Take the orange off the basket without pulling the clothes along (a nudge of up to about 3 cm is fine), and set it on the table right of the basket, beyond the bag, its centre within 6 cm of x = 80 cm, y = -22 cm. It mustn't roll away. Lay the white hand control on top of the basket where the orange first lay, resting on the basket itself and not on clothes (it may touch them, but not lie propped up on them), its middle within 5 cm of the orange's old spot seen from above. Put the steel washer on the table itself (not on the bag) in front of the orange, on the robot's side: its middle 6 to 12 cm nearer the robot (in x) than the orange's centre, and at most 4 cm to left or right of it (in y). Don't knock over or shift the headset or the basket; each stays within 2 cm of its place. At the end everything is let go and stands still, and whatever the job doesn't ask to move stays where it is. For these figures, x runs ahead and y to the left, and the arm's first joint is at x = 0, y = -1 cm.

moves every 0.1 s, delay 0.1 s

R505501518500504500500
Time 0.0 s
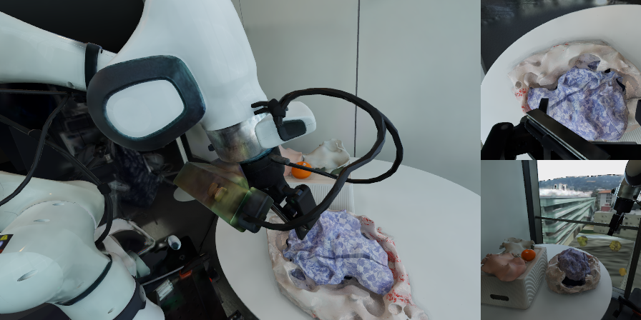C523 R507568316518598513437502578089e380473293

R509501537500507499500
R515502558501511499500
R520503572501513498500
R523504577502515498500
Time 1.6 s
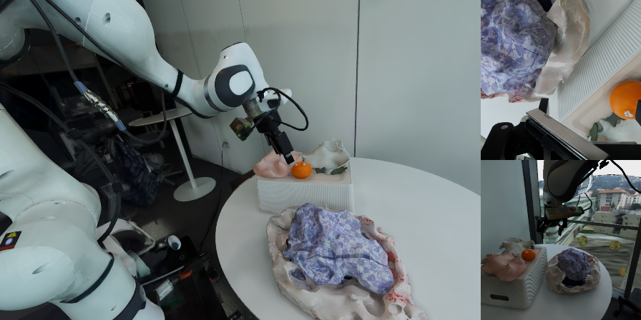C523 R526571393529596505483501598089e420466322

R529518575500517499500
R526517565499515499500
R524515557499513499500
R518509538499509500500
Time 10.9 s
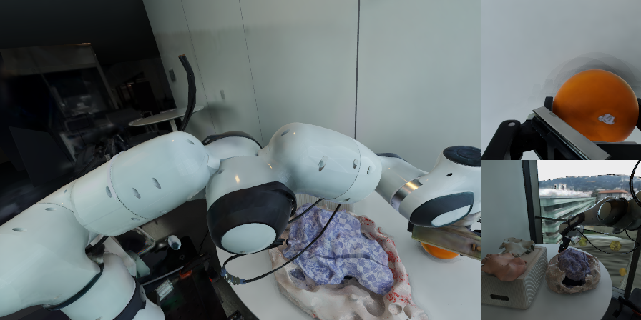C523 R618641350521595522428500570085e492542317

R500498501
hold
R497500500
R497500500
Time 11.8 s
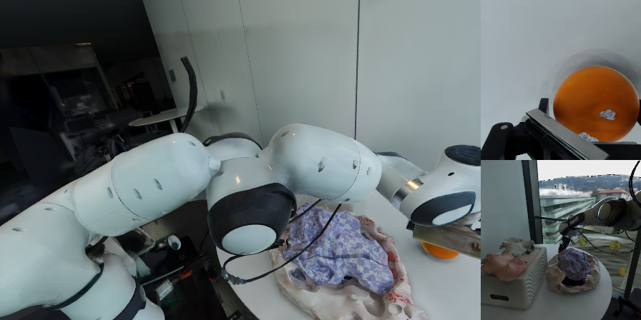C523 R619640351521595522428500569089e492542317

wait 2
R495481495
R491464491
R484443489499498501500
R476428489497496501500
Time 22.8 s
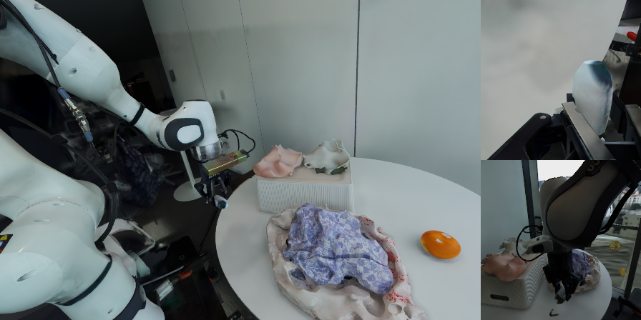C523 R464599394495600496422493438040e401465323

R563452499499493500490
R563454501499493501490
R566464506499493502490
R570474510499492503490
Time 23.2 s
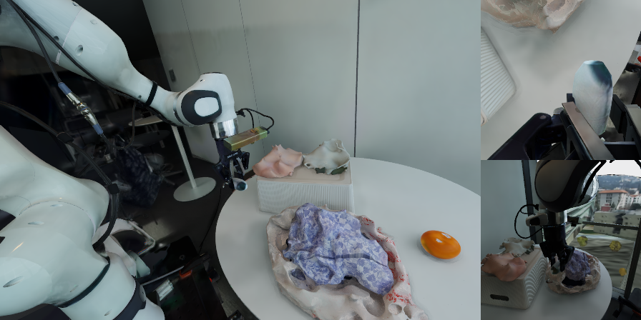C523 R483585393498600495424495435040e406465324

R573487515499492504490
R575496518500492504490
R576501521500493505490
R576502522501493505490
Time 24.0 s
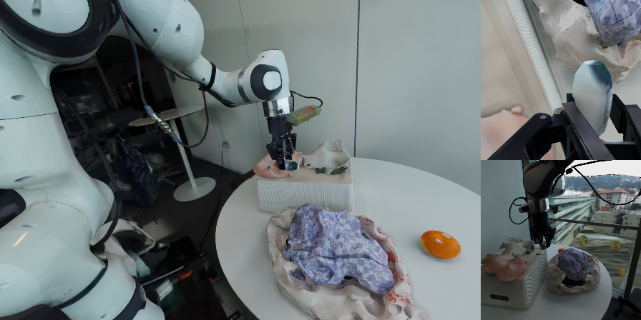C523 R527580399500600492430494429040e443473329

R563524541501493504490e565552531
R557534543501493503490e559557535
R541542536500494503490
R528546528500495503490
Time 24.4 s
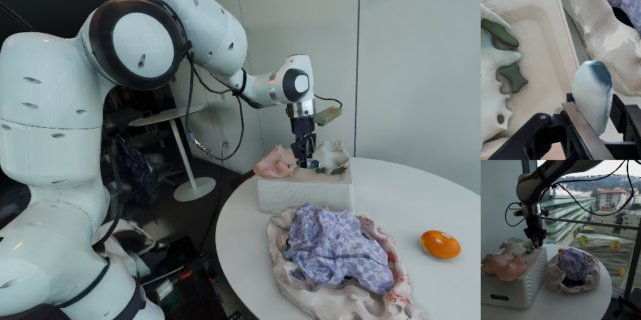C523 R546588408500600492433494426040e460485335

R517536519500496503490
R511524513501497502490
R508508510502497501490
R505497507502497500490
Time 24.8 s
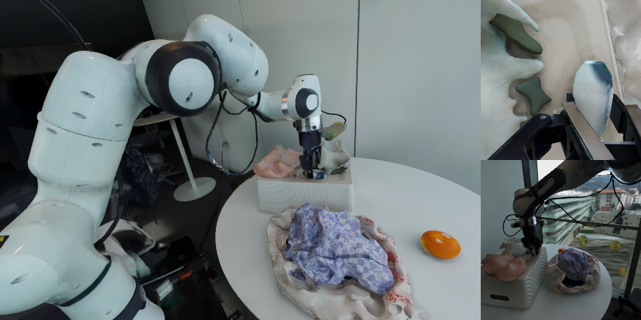C523 R551602412498600491434491425039e469496341

R502495506502497500490
R502496506502497501490
R501496506502497501490
R501496505502497501490
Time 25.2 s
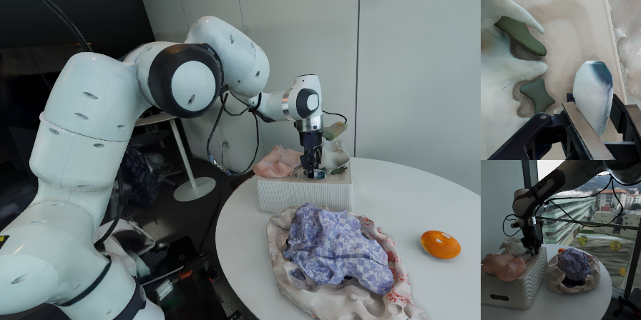C523 R552602413498600491434492425039e469496341

R500495505502497501519
R500495505502497501519
R499495505502497501519
R498496504501498501512
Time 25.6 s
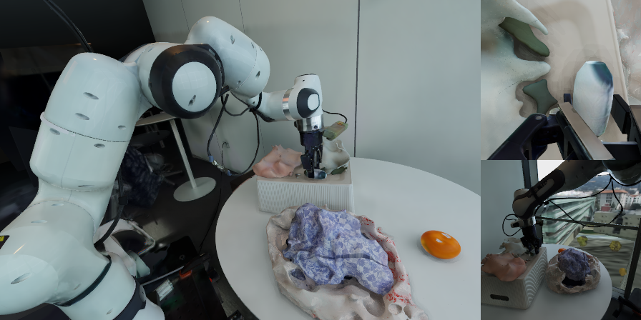C523 R553601413499600491435492424050e470497341

R497499503
R496500501
R497501500
R497501499
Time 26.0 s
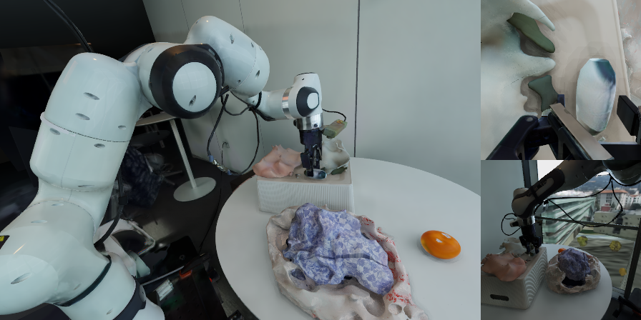C523 R553601414499600492436493423058e469497341

R498500499
hold
hold
hold
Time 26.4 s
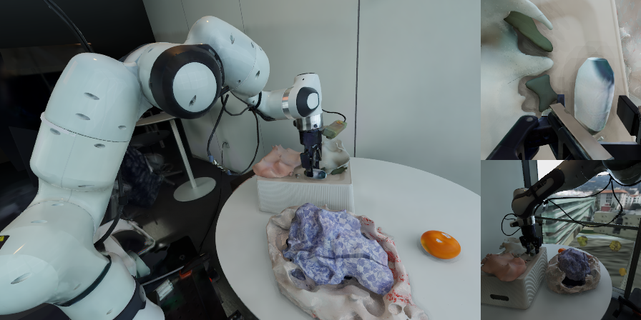C523 R552601414498600491436492423058e470497341

hold
hold
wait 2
R500482499
R499463499
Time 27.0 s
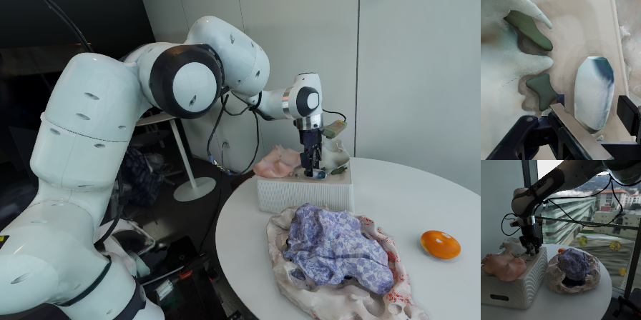C523 R552600414498600492436492423058e469496341

R490446493500502499500
R481434485499504498500
R463439473497508497500
R448449463495512497500
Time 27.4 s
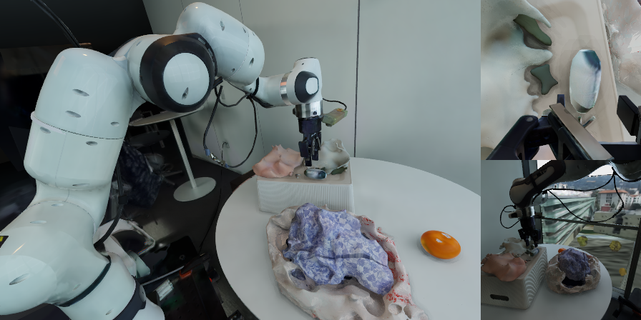C523 R552590415497600493435493424058e467494340

R433472457494515496500
R424491454493516495500
R419506455493517494495
R419514457494517493495
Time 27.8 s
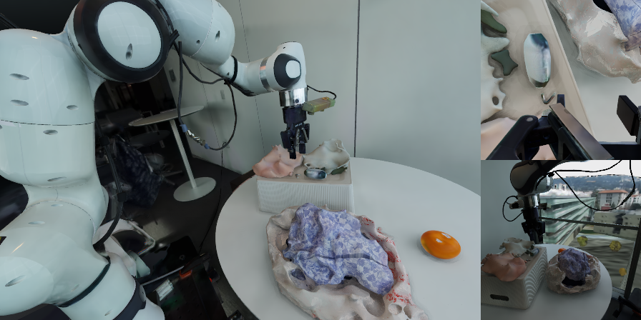C523 R535577407496599489427489432058e453480335

R421516458495517492495
R423516458496517492500
R424515460496517491500
R425515461496518490500
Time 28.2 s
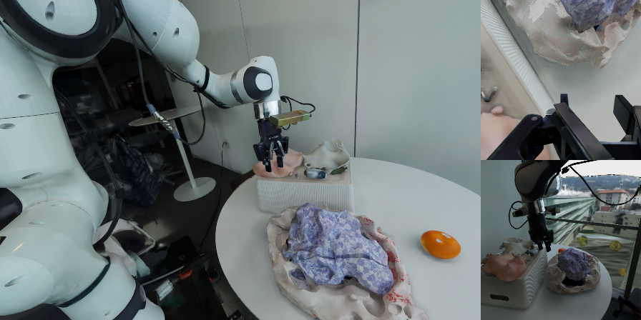C523 R513582399495598483418486444052e437471331

R426518466496517490500
R427521471497517490500
R428526477497517490500
R430529481497517490500
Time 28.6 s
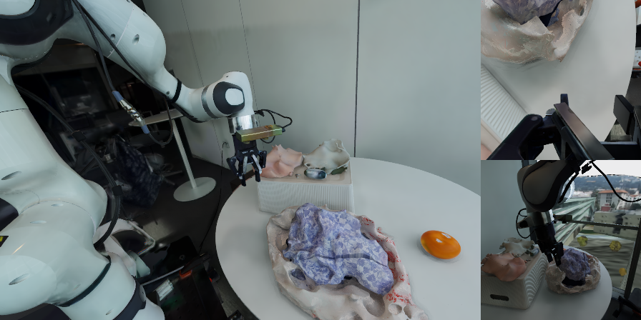C523 R490588393495597478411486457052e423467328

R432530484497517490495
R434531485497517490495
R435531486498516490495
R437531487498516490500
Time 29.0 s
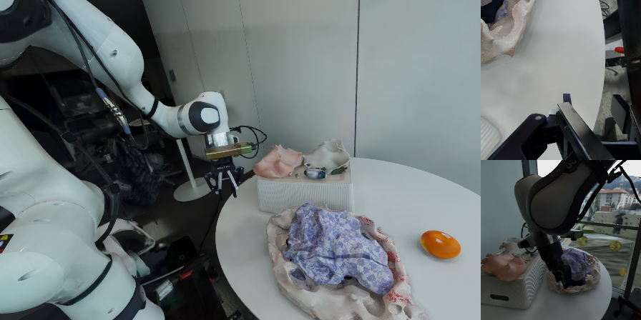C523 R468598391495596473405488471046e414466327

R438532487498516490500e479499494
R439532487498517490500
R440536488498517491500
R441540489498517492500
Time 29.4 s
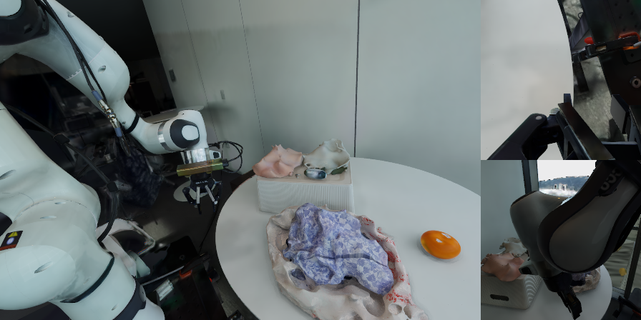C523 R448607389496595469402491485046e410466328

R442545490498516493500
R443550490498516494500
R449555490499513495500
R455559489499510496500
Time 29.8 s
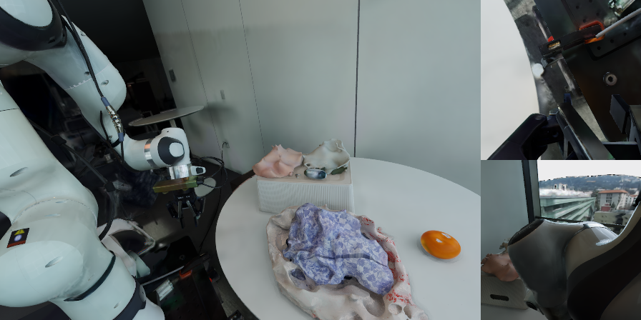C523 R430618386497594466400497499046e414467332

R464555489500507498500
R470550490501505499500
R481535493501504500500
R490522496502503499500
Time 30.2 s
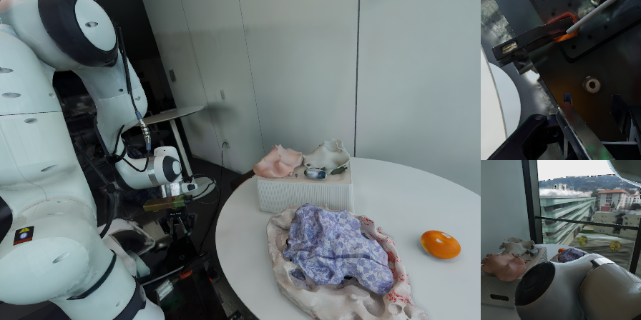C523 R420632383497593464400499505046e426471342

R496511499502502498500
R501505502503501497500
R502503502503501497500
R502503501503500497500
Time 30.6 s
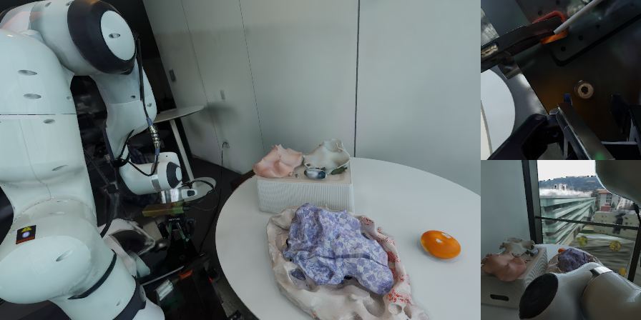C523 R417636383495593464400497506046e431474346

R502502500502500497500
R501502498
R500501497
R500501496
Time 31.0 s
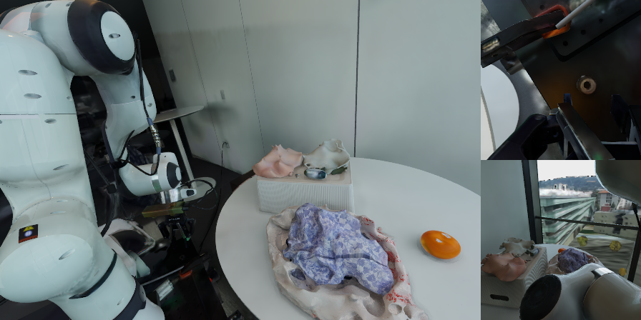C523 R418636384497594466400499506046e430474346

R501500497
R501500498
R501499500
hold
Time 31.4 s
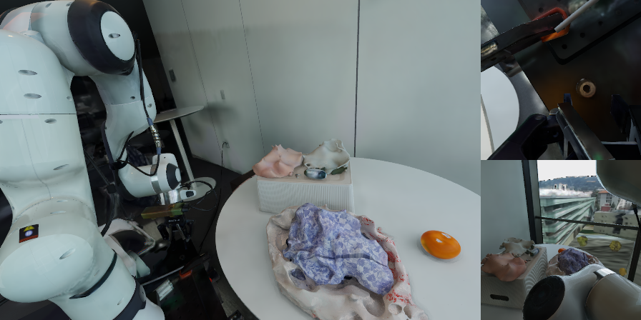C523 R418636383497594466400500507046e430474346

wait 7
R500500498500500500493
R499502495500500500493
R498504492500500500495
R498505490
R498506489
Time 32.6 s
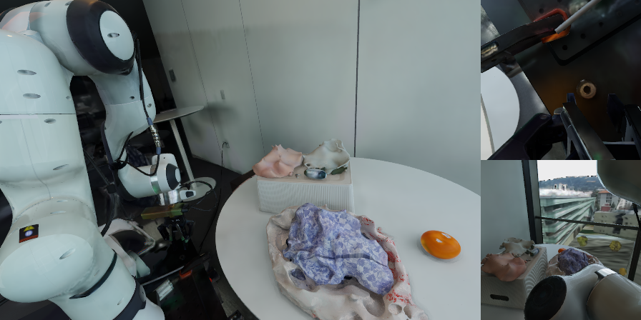C523 R418637382498594466400500506039e430474346

R497507489
R497507490
R496507491
R497509494
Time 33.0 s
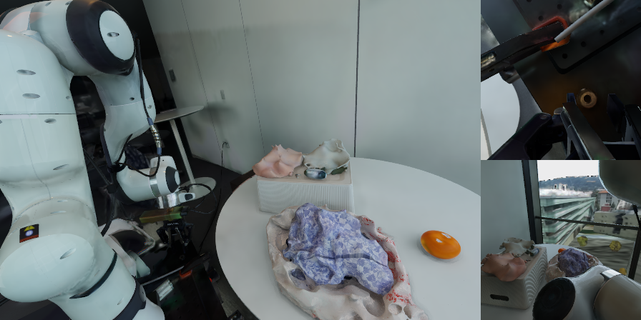C523 R417638379498594466400500506039e430474346

R497511496
R496511497
R495511498
R494510498499501502500
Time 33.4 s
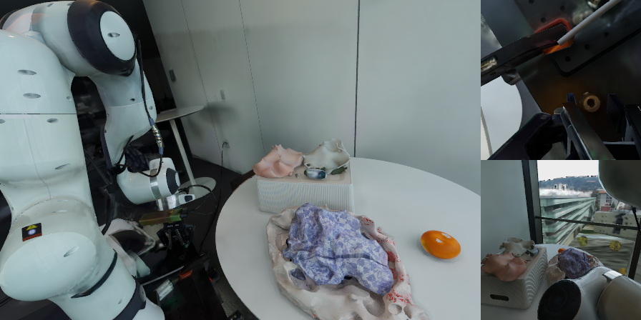C523 R418639379500594467400502506039e431474347

R494510498499501502500
R494510499499501502500
R494510499499501502500
R495510500499502502500
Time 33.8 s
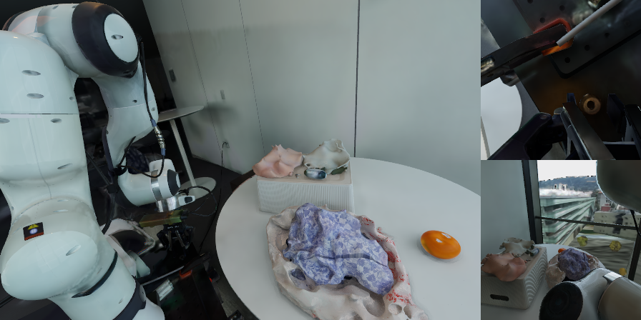C523 R418640378500594467400502505039e431475348

R495510500498502502500
R495510501498501503500
R495510501499501503500
R495510502
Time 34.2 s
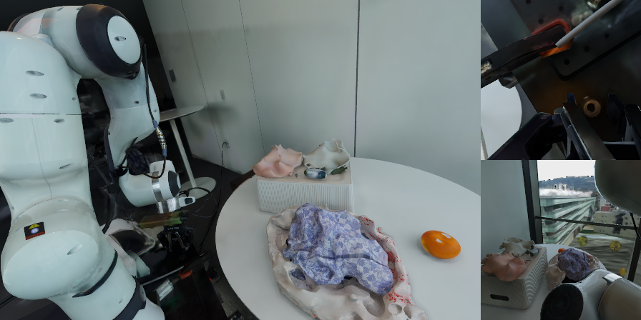C523 R418641378499594467400501506039e432475348

R495510502
R495510502
R495510502
R495511502
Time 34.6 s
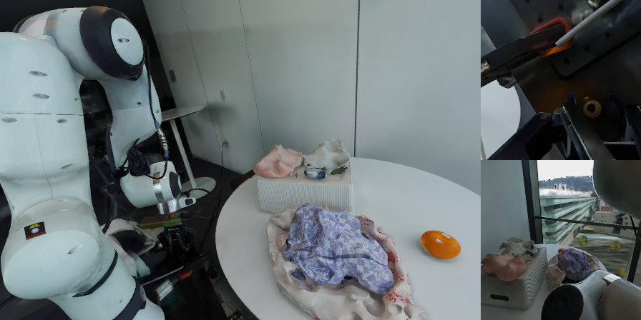C523 R418642378499594467400501506039e433476349

R496511502
R496511502
R495511502
R495511502
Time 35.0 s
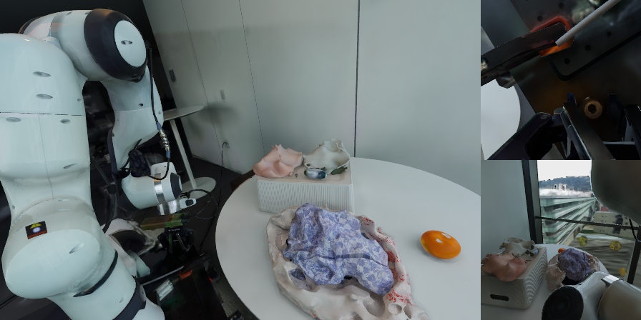C523 R418643378499594467400501506039e433477350

R500500500500500500500
hold
R500499500
hold
R500499500500500500461
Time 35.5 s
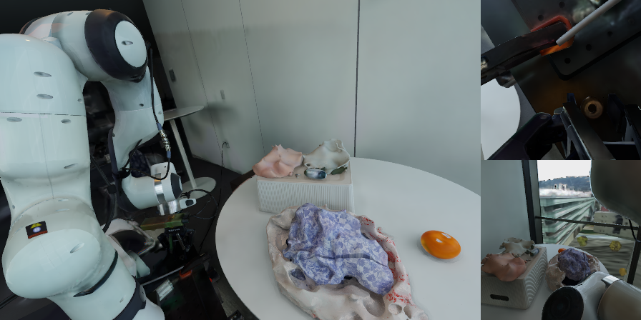C523 R418643378499594467400501505039e434477350

R500499499500500500461
R499499499500500500464
R499500498500500500474
R499500498500500500477
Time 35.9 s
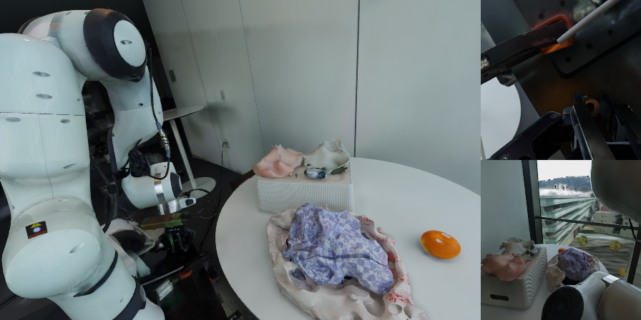C523 R418643378499595468400501505024e433476350

R499500498500500500477
R499500499500500500477
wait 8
R503482504
R506463507
R520445507500498500490
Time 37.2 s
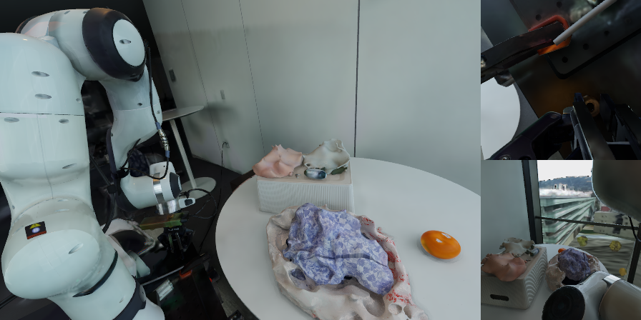C523 R417641379498595468400500506023e431475348

R536433503499495499490
R553432495499492497490
R561434490500490497490
R563438487501489498490
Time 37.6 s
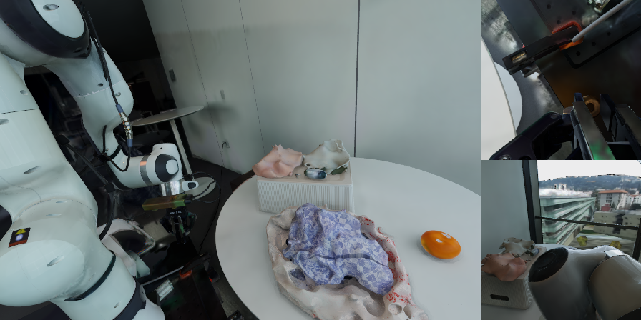C523 R425625381498595468400499505023e415467334

R561442487501489500490
R560444488501489502490
R557445490500489503490
R556447491500489505490
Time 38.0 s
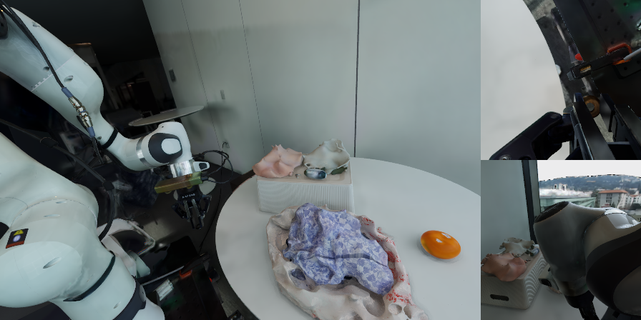C523 R445609378505595470400504495023e398466321

R556447493500489505490
R561453490500489505490
R564459486500488505490
R567469481500488505490
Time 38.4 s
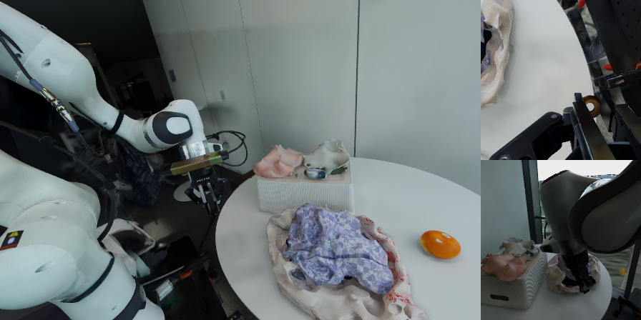C523 R463595374507596472401504487023e392466316

R569476477499488505490
R570482475499489505490
R571487475499489506490
R573491477500489506490
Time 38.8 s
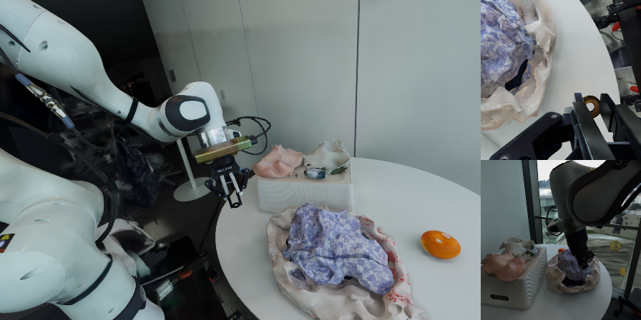C523 R483587366510596473403504478023e395466316

R575494479501489506490
R577496479501488506490
R579497479501488506490
R580497479501488506490
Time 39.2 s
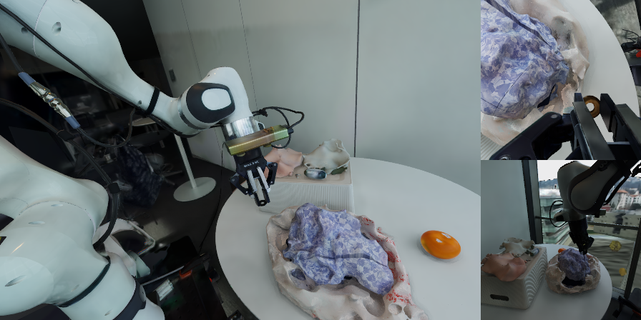C523 R503582357511596474405503470023e403465318

R581498478501489505490
R582499478501489505490
R583501477501489505490
R585507479501488505490
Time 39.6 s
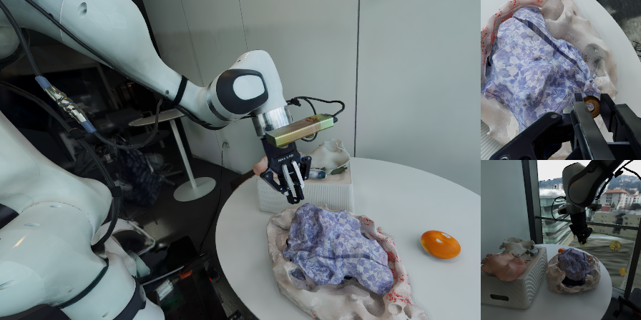C523 R523579349513596476408502461023e416465319

R587513480501488505490
R587523484501488505490
R588531486501489505490
R588537488501489504490
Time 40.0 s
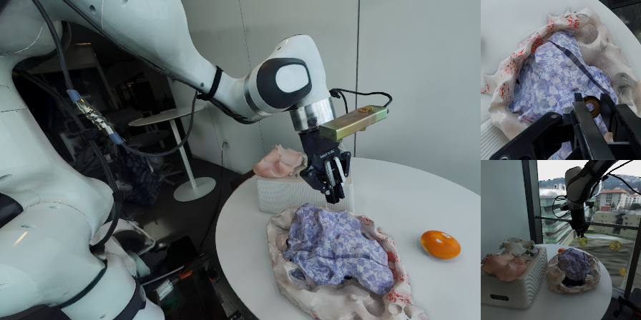C523 R544579342513597478412502453023e432468320

R589540489501489504490
R589542489501488504490
R589542488501488504490
R588544488501488503490e577557507
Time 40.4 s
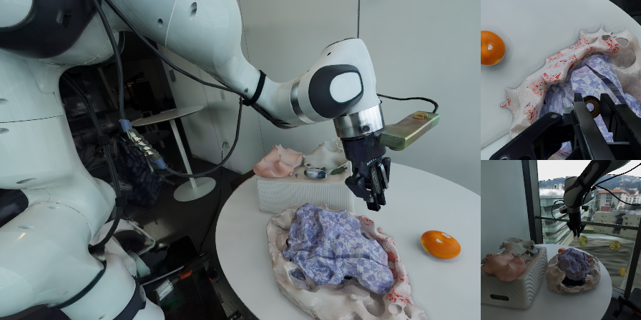C523 R566586339514597481416502445023e451476320

R588545487500489503490e575564507
R579556490501490503490
R570566496501491504490
R551580500501493504490
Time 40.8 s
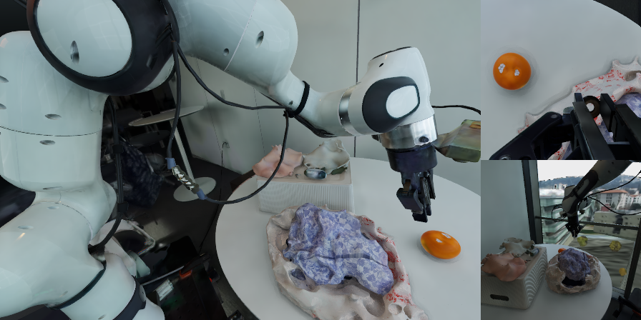C523 R588595334516597482421502438023e468488320

R537589502501495504490
R525593502501497503490
R519594501501497503490
R515585500500497502490
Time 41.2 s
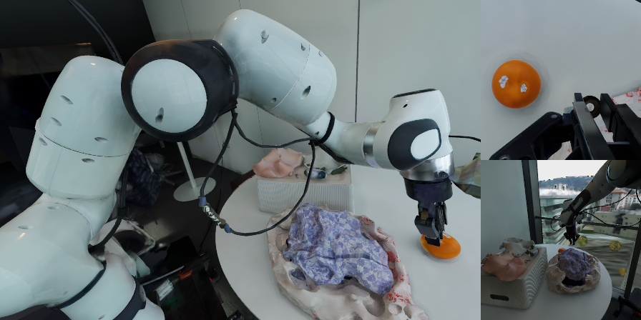C523 R596616335514598484423501436023e480504321

R513577500499497502490
R512561499
R511547498
R509532497
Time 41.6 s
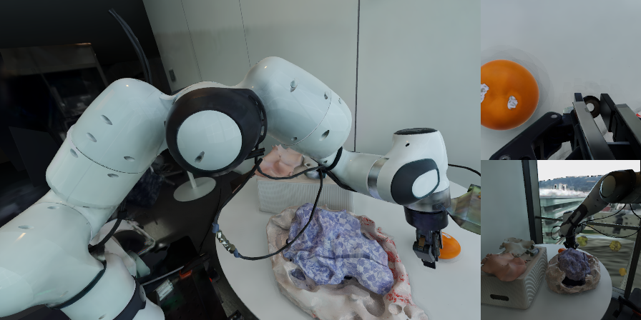C523 R598635336513598486423501436023e486515322

R507522496
R505517496
R504516495
R502516495
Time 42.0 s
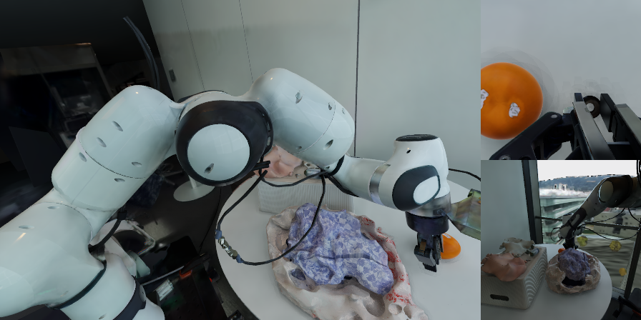C523 R600638336514598486424501436023e487519322

R501516496
R501512498499499501514
R501506499500499500512
R501501500500500500512
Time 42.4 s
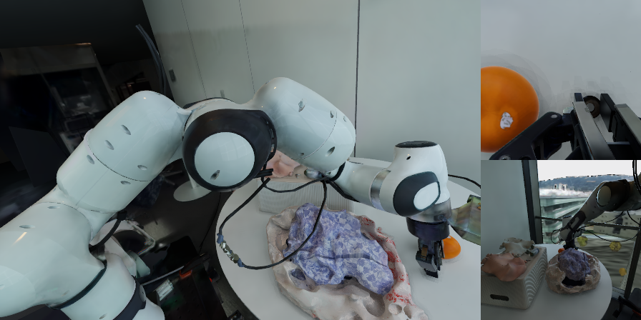C523 R600642335513598484425499434027e488522323

R500497501501500500505
R499497501
R498498501
R497499501
